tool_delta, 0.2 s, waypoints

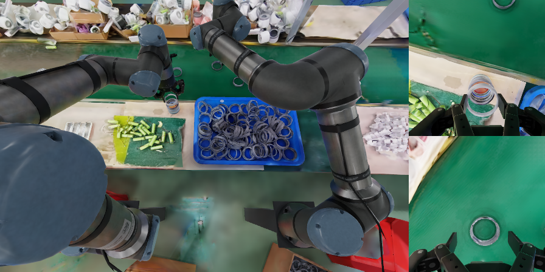R 70 726 725, -1 100 0, 70 0 -72, 87. L -149 662 440, -1 100 0, 97 1 25, 57. Camera 756, 0 93 37, 100 0 0

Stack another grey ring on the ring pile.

R497506512500500500489 L500500509500500500460
